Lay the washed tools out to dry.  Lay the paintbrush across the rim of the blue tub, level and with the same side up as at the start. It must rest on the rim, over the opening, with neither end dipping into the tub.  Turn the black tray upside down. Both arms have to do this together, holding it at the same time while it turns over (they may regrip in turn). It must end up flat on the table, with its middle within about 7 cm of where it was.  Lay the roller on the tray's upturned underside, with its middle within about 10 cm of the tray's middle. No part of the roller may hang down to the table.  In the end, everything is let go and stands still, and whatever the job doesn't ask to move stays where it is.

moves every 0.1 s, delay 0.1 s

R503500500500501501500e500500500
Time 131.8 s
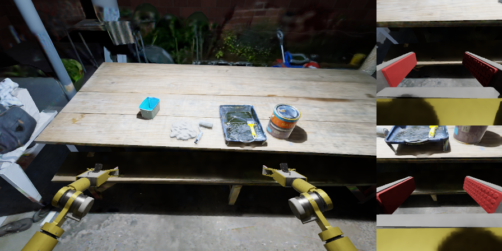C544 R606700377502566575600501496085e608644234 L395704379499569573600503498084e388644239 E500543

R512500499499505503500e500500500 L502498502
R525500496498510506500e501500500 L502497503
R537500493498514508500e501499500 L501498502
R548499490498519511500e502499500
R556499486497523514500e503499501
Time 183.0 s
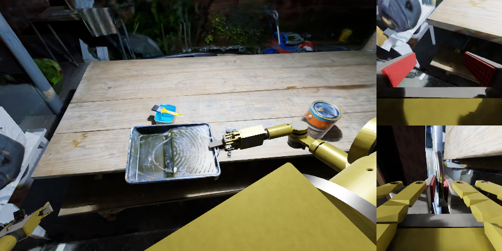C550 R522654349403519482518598506013e637627295 L338704308463568563588503548084e402645183 E470548

R499507461498486498490e507491517
R501504478498492499490e504494511
R500502492e502498504
hold
hold
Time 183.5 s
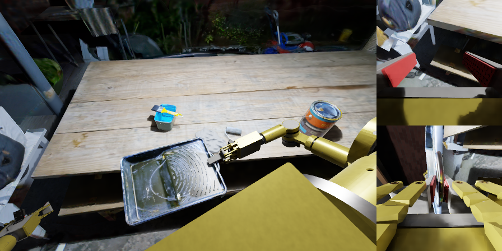C550 R520656335408521465519598507013e640624303 L338704308463568563588503548084e402645183 E470548

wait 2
L500500502e500501500
L500497507501502502500e499500501
L500491515503505505500e497500501
L501488521504507507500e495500502
L502484527504510509500e493500504
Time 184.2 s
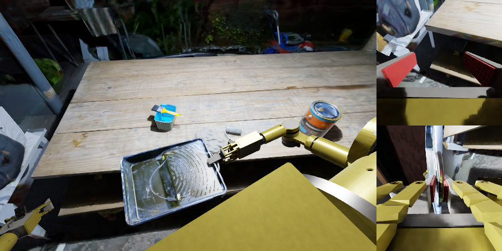C550 R520656335409521465519598507013e640624303 L338701312463565567590506544084e401645183 E470548

L504480532505512511500e491500506
L507476536506513513500e490499506
L512473539507515515500e489499506
L517470541508517516500e488499507
L523468541509518517500e487498508
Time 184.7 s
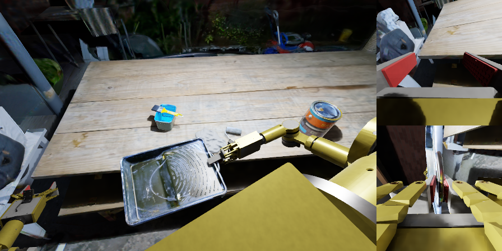C550 R520656335409521465519598507013e640624303 L343688331468547582594524522084e396644186 E470548

L529467540509519519500e486497508
L535467537509520520500e485497509
L542467533510521520500e484496509
L549468528511522520500e484496509
L554472522511523521500e484495510
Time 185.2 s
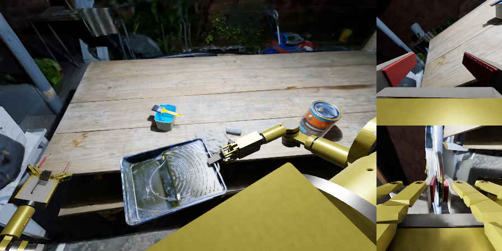C550 R520656335409521465519598507013e640624303 L362670351490522597583556496084e389642191 E470548

L558474515512524520500e482494510
L561478506512524519500e483494510
L562483497511523519500e484494509
L562488490512524518500e484493509
L561492482512524517500e484493510
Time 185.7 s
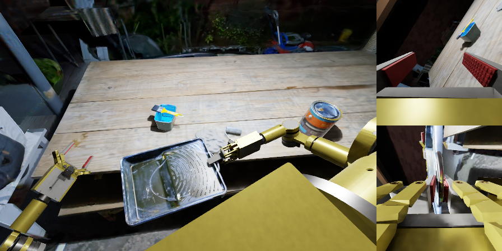C550 R520656335409521465519598507013e640624303 L395657354531502595551584482084e381639196 E470548

L557496474511523515500e485493508
L553500467511523514500e485493508
L546503463511522512500e486492508
L540504460510521510500e487493508
L534505458509520509500e488493507
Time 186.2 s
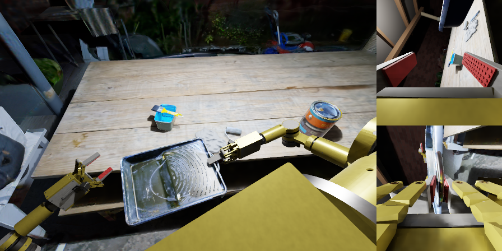C550 R520656335409521465519598507013e640624303 L424655337568495573521597487084e373635201 E470548

L528506457508518508500e489493506
L522506458507517506500e490494505
L517506460506515505500e491494505
L512505465505513503500e492495504
L509504469504511502500e494495504
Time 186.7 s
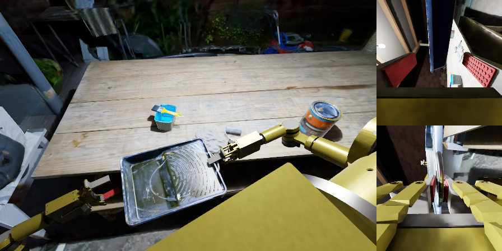C550 R520656335409521465519598507013e640624303 L437657315588496547507600497084e368632203 E470548

L505503476503508502500e495497503
L503503482503506502500e496498502
L502502490502504501500e498499502
L501501497e499500501
L500500500
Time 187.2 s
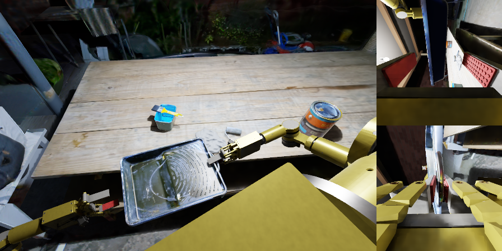C550 R520656335409521465519598507013e640624303 L439659305593496536504600501084e366630205 E470548

hold
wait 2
L505500502
L511499504
L508499503
L508499503
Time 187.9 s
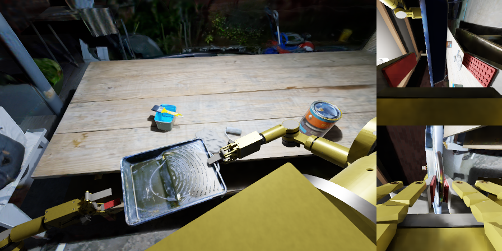C550 R520656335409521465519598507013e640624303 L441658306593496536503600502084e366630205 E470548

L511499504
L509499503
L509499503
L511499504
L508499503
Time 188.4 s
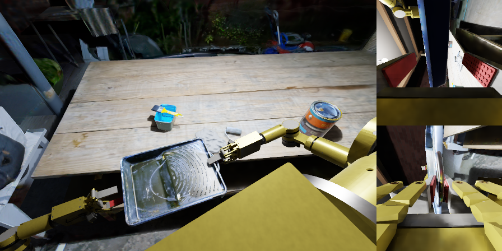C550 R520656335409521465519598507013e640624303 L445658307593496536503600502084e368631206 E470548

L508499503
L511499505
L509499503
L509499503
L511499504
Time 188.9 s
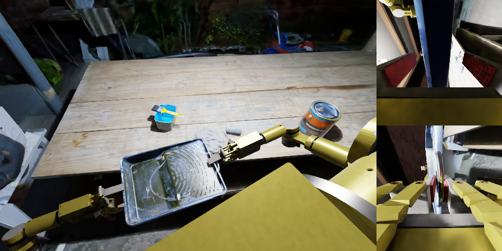C550 R520656335409521465519598507013e640624303 L450657309593496536503600502084e370632207 E470548

L508499503
L508499503500500500460
L511499504500500500460
L508499503500500500467
L503500501499500499486
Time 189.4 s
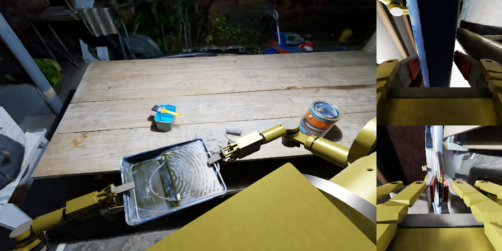C550 R520656335409521465519598507013e640623303 L455657311593497536503600501055e372633208 E470548

L501500500499500499490
R500500500498500499490 L501500500498500499490
R500500500497500498490 L500500500497500499490
R500501500491500496490 L500500500491500496490
R500501500484500494490 L500500500484500494490
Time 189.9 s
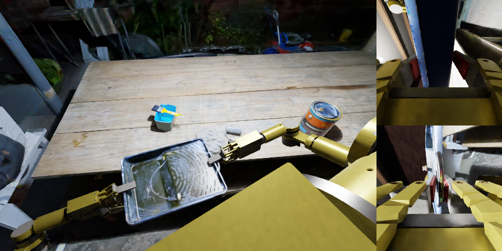C550 R520656335409521464522598502013e640623304 L455657311593497537505600496053e372633208 E470548

R500501500482500493490 L501499500482501493490
R500501499482500493490 L501499499483501493490
R500500499483500493490 L500500500482500493490
R500500500483500492490 L500500500482500492490
R500501500482500492490 L500500500483500492490
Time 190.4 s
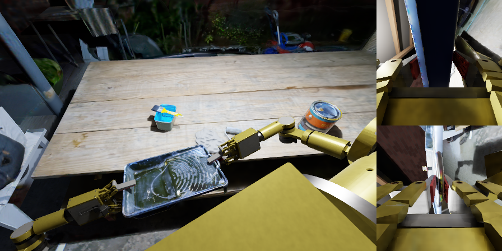C550 R521656335411519458534589470013e640620312 L456657311593497537517591463053e370632208 E470548

R500501499482500493490 L500500500482500493490
R500500500482500493490 L500499500482501493490
R500500500482500493490 L500500499483501493490
R500501499482500493490 L500500500483500493490
R500501499483500493490 L500500500482500493490
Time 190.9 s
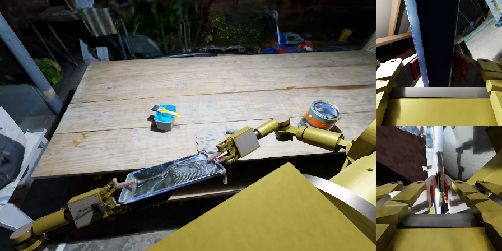C550 R520655336413515453544569442013e638618319 L456657311593498538528570435053e367630208 E470548

R500500500483500493490 L501499500482500492490
R500500500482500493490 L501499500482500492490
R500501500482500493490 L500500500482501493490
R500501499483500493490 L500500500482501493490
R499501499483500493490 L500499501482500493490e501502498
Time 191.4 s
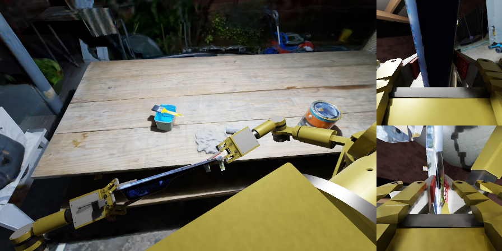C550 R521655336414509449550538423013e636617324 L456657311593498538535540415053e365629208 E470548

R500501499482500493490 L499500500482500493490e503503497
R500500500482500493490 L499499501483500492490
R499500500483500493490 L500499501483500492490
R499500499483500493490 L500500501482500493490
R500500499482500493490 L500500500482500493490
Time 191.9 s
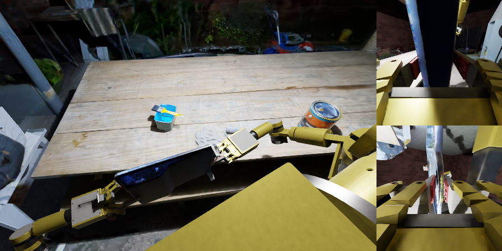C550 R521655336415503448552503415013e633617327 L456657310593499538538504407053e365629208 E470548

R500501499482500493490 L500500500482500493490
R500501499482500493490 L500500500482500493490e503503499
R500500500482501493490 L499500501482500493490e505504499
R500500499482500493490 L499500502483500493490
R500501499483500493490 L500500501482500493490
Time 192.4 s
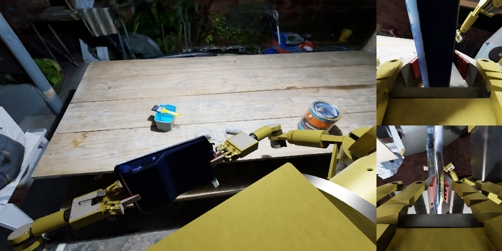C550 R521655336414495449550468420013e631618328 L456657310593500537535468412053e364628207 E470548

R499501499483500493490 L500500501482500493490
R500500499482500493490 L499501501482500493490e502502500
R500500499482500493490 L499500501482500492490e504504499
R500501499482500493490 L500500501483500492490
R500501499482500493490 L500500501482500493490
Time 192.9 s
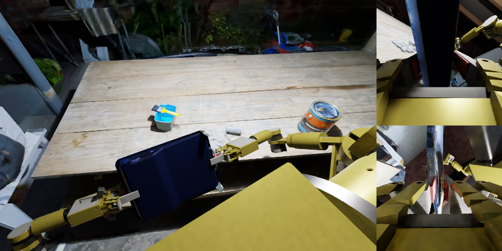C550 R521655336413490452543436436013e631619328 L456657310593500537528436429053e364628208 E470548

R500500499483500493490 L499500501482500493490
R500500499483500493490 L499501500482500493490e502502500
R500501498482500493490 L500501501482500493490e504504499
R500501499482500493490 L499500502482500493490
R500500499482500493490 L499501501482500493490
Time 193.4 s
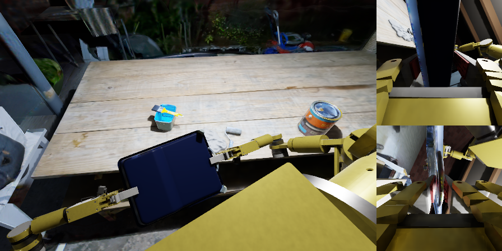C550 R521655337411485457532413462013e632618327 L456656310593500536518412455053e363628208 E470548

R500500498483500493490 L499501500482500493490
R500501498483500493490 L500501500482500493490e504503500
R500500499482500493490 L500501501482500493490e506504500
R500500499482501493490 L500501501482500493490
R500500499482501493490 L500501500482500493490
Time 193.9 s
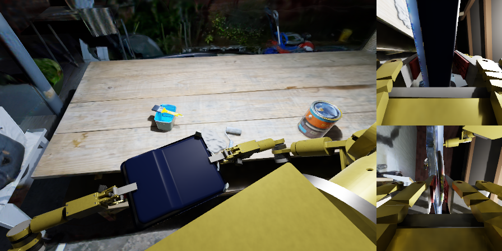C550 R520655337408483464520402495013e634617326 L456656311593500536505401488053e363627209 E470548

R501500498490500496490 L500501500490500496521
L499501500498500499521e506505499
L498501500500500500518e507506498
L499501500500500500506
L494501498
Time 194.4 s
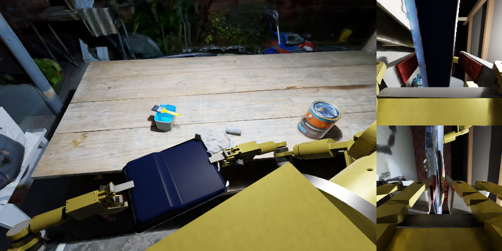C550 R520655336408483466516401507013e637616325 L456656311593501536501400500072e364628209 E470548

L488500496
L487500495
L487501495
L487501495
L487501495
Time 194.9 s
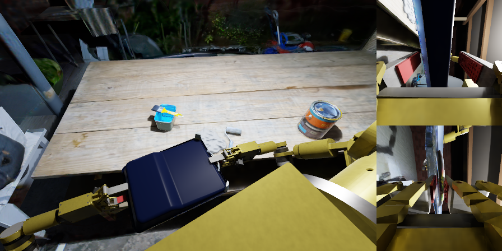C550 R520655336408483466516401507013e637616325 L451656309593501536501400501072e362627207 E470548

L487501495
L487501496
L488498496
L488496495
L487495495
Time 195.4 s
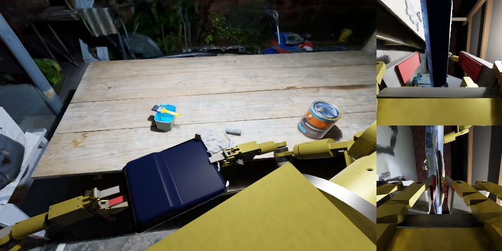C550 R520655336408483466516401507013e637616325 L444656306593501536501400501072e359625205 E470548

L488495496
L489496496
L490496496
L492497497
L494496498
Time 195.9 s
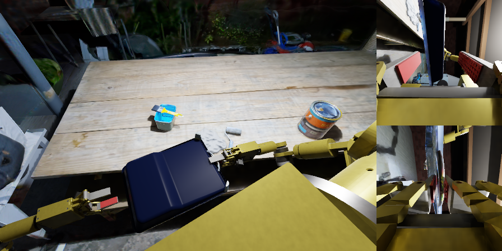C550 R520655336408483466516401507013e637616325 L438654304593501536501400501072e356623203 E470548

L495494498
L496494499
L496495499
L497495499
L497496499
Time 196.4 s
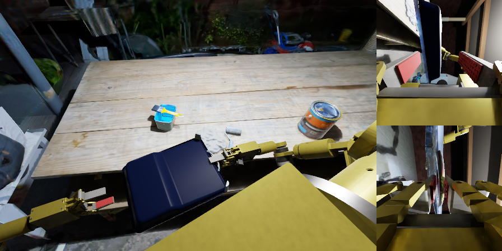C550 R520655336408483466516401507013e637616325 L436651303593501536501400501072e354622201 E470548

L497496499
L498496499
L498497499
L498498499
L498498499
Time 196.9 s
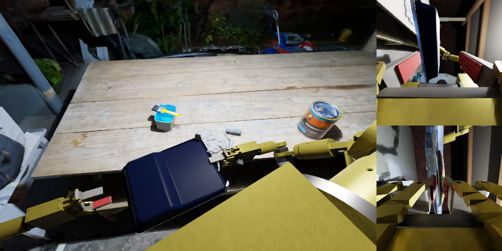C550 R520655336408483466516401507013e637616325 L435649303593501536501400501072e353621200 E470548

L498498500
L499498500
L499498499
L498498499e495495500
L498498500e495495501
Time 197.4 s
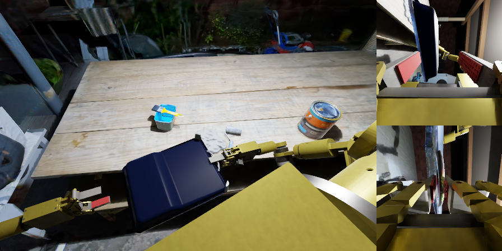C550 R520655336408483466516401507013e637616325 L434647302593501536501400501072e352620200 E470548

hold
L499499499
L499498499
L499498500
L499498500
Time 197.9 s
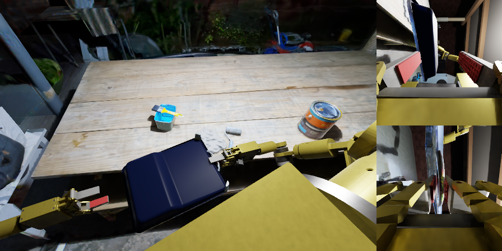C550 R520655336408483466516401507013e637616325 L433646302593501536501400500072e350619200 E470548

L498498500
hold
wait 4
R498500504501502501490e499503499
R495496516501507503490e500505494
R492491533501515505490e503507486
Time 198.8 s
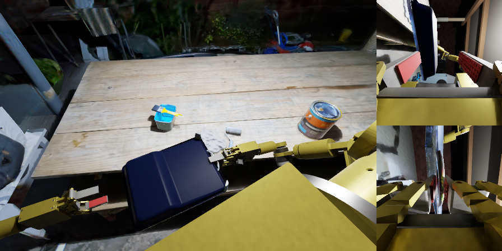C550 R520655337407482468517402506013e637617324 L433646302593501536501400501072e350618200 E470548

R493489550502523506490e506509478
R501488564501529506490e508511471
R515490575500533505490e510510465
R533496583499537503490e511509460
R554503585497540501490e513507454
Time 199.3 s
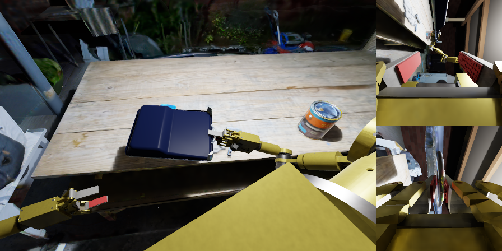C550 R523649370405474516525404491013e640621310 L433646302593501536501400501072e350618200 E470548

R575511580494540498490e514503450
R593520570492539496490e514499448
R606525555490538494490e513495447
R613529537488535493490e512491447
R613529519488531493490e510488450
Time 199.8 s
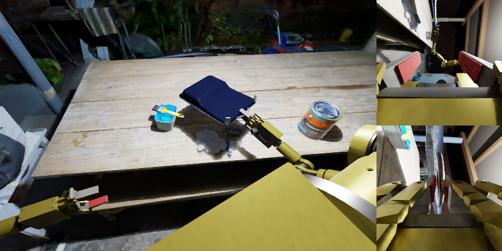C550 R569658407439486578510401491013e646621285 L433646302593501536501400501072e350618200 E470548

R607527505488527494490e508485454
R595522495489522494490e507484459
R580517488490517495490e505484465
R563512486492513496490e504485471
R545507488494509497490e503488479
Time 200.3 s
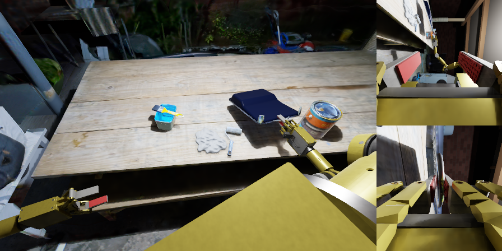C550 R619670406477509597499400509013e650614264 L433646302593501536501400501072e350618200 E470548

R526504492496505499490e501493488
R510501496e500498495
R502500499
hold
hold
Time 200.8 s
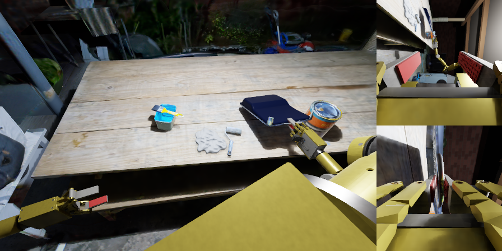C550 R628671403483514598498401514013e650611258 L433646302593501536501400501072e350618200 E470548

hold
R500506500
R500511500
R500513500
R499512500
R499512500
R500512501
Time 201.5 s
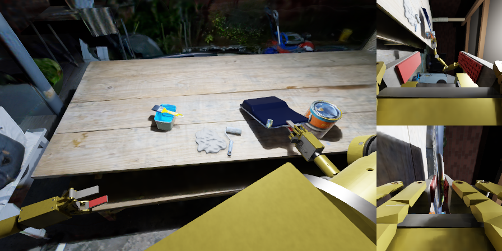C550 R629676403484514598498401514013e650612260 L433646302593501536501400501072e350618200 E470548

R500512501
R499512500
R500513497498500499490
R501514496497500499490
R500510497
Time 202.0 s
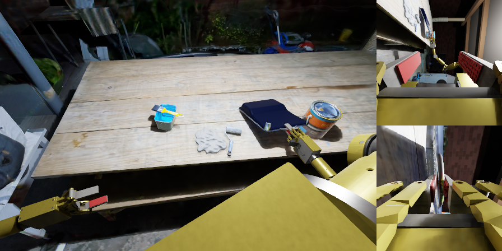C550 R628682403484515598497401515013e649614263 L433646302593501536501400501072e350618200 E470548

R500511496497500500490
R501513495495500500490
R501509497497500500490
R500510497497500500490
R500514496496501500490
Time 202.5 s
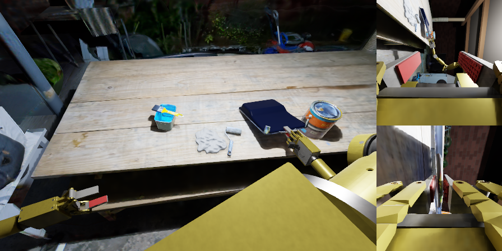C550 R629687402484520597495402520013e649614263 L433646302593501536501400501072e350618200 E470548

R500509497497501501490
R501509497497500501490
R501513496496500500490
R500511497497500500490
R500510498497500500490
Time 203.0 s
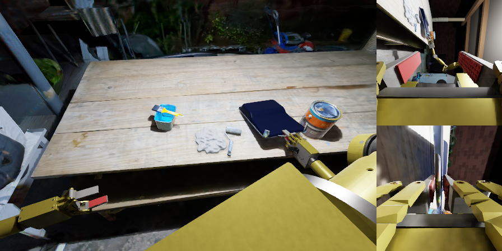C550 R629692400484526595495403525014e649615263 L433646302593501536501400501072e350618200 E470548

R500514497496500500490
R500510497497500501490
R500511497497500501490
R501514497496501500490
R500511498497501500490
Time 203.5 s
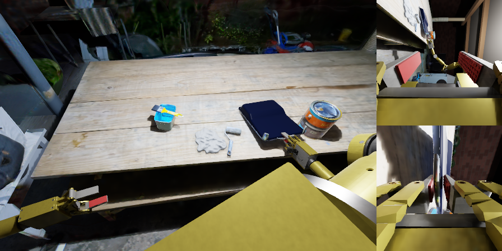C550 R629697399484531594493405530017e648615263 L433646302593501536501400501072e350618200 E470548

R500510498497501501490
R500514498495500501490
R500510498497500501490
R500511498497500500481
R500515498496500500481
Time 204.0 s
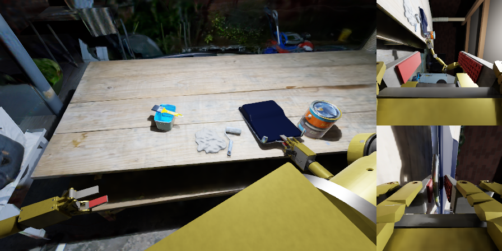C550 R629702398485536592493407536020e648616263 L433646302593501536501400501072e350618200 E470548

R500511499497500500480
R500505499498501500514
R500502499499501500511
R500501499500500501510
hold
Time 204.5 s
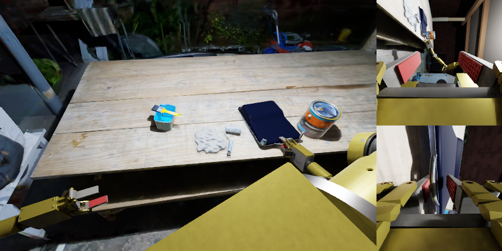C550 R629707397485540590494408540029e647617263 L433646302593501536501400501072e350618200 E470548

hold
hold
hold
R501500494
R502501488
R503501488
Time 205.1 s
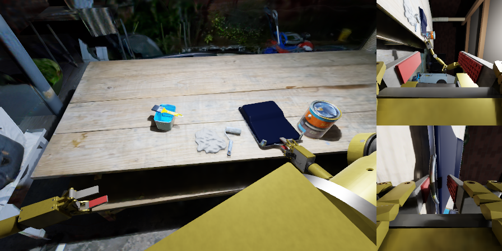C550 R630707396485540590493408540031e647616263 L433646302593501536501400501072e350618200 E470548

R503501488
R502501486
R502501487
R502501488
R503501487
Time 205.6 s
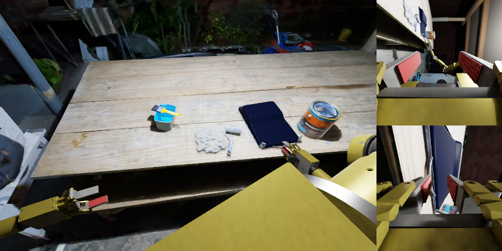C550 R631707389485540590493408540031e649613259 L433646302593501536501400501072e350618200 E470548

R502501487
R503490483
R504479478
R502468481493500498515
R500462486486500497515e468493442
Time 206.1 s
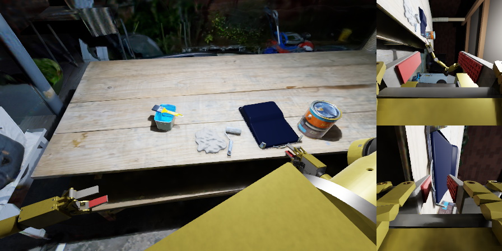C550 R632701380485543589493410542032e648609252 L433646302593501536501400501072e350618200 E470548

R494456498485501498512
R492457507486502497500
R494471508493502499500e460523500
R500485506e484507502 L501498500
hold
